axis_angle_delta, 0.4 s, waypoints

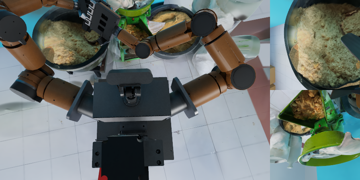R 371 136 841, 64 -22 -74, -75 -37 -55, 57, tips -96 -73 150, -108 -131 153, -83 -148 151, -37 -90 42, -19 -109 34. L 434 254 672, -30 44 -85, 76 -44 -49, 24, tips -95 79 144, -98 116 142, -61 115 140, -37 91 42, -18 109 36. Camera -221 -20 1591, 25 0 -97, -3 -100 -1

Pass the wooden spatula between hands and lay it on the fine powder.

right position: 0.0 0.0 0.0; gripper: 5.5; thumb: 0.0 0.0 0.0; index: 0.0 -0.1 0.0; middle: -0.1 -0.1 0.0; ring: 0.0 0.0 0.0; little: 0.0 0.0 0.0
left position: -3.2 -3.0 3.8; rotation: -0.45 0.59 0.67 27.1; gripper: 2.3; thumb: 0.0 0.0 0.0; index: 0.0 0.0 0.0; middle: 0.0 0.0 0.1; ring: 0.0 0.0 0.0; little: 0.0 0.0 0.0
